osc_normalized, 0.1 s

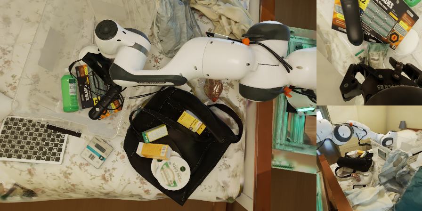R 807 -4 50, 7 3 -100, 80 -60 4, 87. Camera 582 269 1038, 2 -13 -99, -99 -16 0

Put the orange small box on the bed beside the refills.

[0.000, 0.000, 0.000, 0.000, 0.000, 0.000, -1.00]
